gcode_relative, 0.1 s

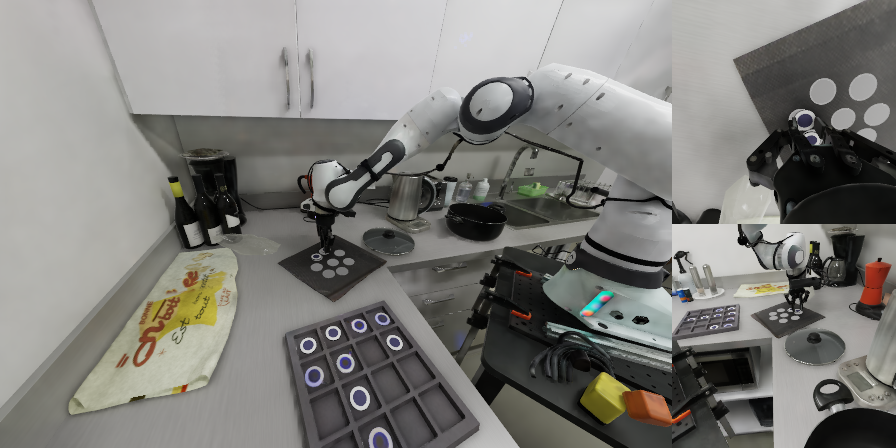R 723 90 25, -1 0 -100, -87 50 1, 35. Camera 299 654 498, 49 -74 -46, -83 -56 2

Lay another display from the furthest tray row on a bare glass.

G91 G1 X0.0 Y0.0 Z0.0 A0.0 B0.0 C0.0 S0.0
